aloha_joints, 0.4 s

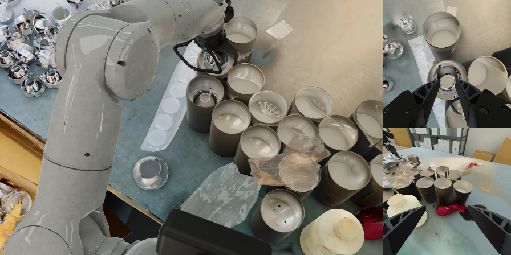R joints 12 56 -6 -128 55 32 48, 255 -422 245, 76 29 -58, 36 -93 1, 89. L joints 143 87 -98 -67 -155 43 -15, 584 159 182, 25 -9 -96, -34 -94 0, 38. Camera -2 1 989, 41 16 -90, 36 -93 0
[2.504, 1.526, -1.712, -1.167, -2.699, 0.746, -0.258, 0.42, 0.201, 0.985, -0.108, -2.233, 0.959, 0.556, 0.845, 0.99]

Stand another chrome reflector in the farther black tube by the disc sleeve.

[2.543, 1.527, -1.709, -1.169, -2.707, 0.715, -0.241, 0.37, 0.201, 0.985, -0.108, -2.233, 0.959, 0.556, 0.845, 0.99]
